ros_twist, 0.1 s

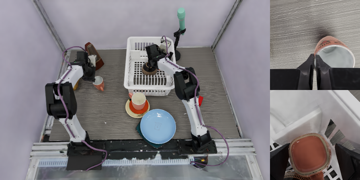R 583 -167 84, 74 -52 -43, -59 -81 -2, 83. L 412 297 83, 46 -8 -88, -14 -99 2, 5. Camera -176 16 958, 50 1 -87, -1 -100 -2

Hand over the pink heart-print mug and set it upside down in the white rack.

right_twist: {linear: {x: -0.039, y: 0.078, z: 0.166}, angular: {x: 0.42, y: 0.22, z: 0.35}}
right_gripper: {position: 0.082}
left_twist: {linear: {x: 0.003, y: -0.038, z: 0.116}, angular: {x: 0.11, y: -0.27, z: -0.50}}
left_gripper: {position: 0.000}
